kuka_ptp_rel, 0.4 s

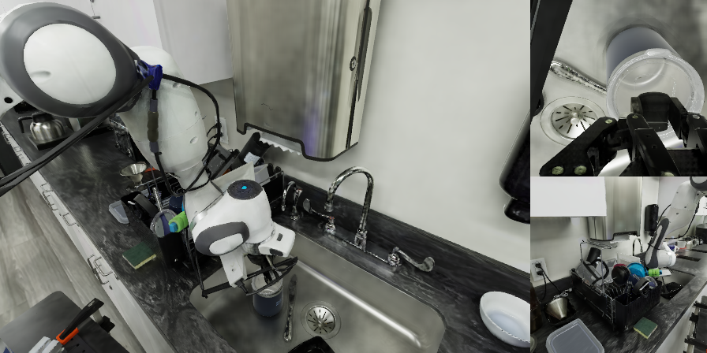R joints -20 37 2 -131 17 180 -1, 520 -186 -20, 20 -3 -98, 58 81 9, 30. Camera 77 -467 618, 73 47 -50, 53 -85 -3

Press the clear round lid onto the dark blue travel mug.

PTP_REL {A1 1.35, A2 0.31, A3 -1.36, A4 1.09, A5 -0.22, A6 -2.08, A7 0.70}
GRIP(0.5)
